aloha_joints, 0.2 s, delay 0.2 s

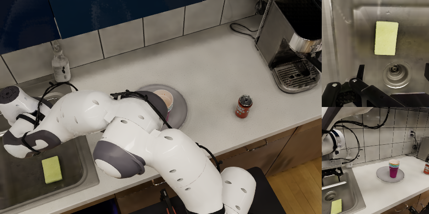R joints 40 39 2 -95 -1 134 37, 516 455 230, 0 0 -100, -4 100 0, 86. Camera -188 245 1427, 50 -19 -85, -35 -94 0
[0.695, 0.676, 0.030, -1.652, -0.022, 2.331, 0.652, 1.00]

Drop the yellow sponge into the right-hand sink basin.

done
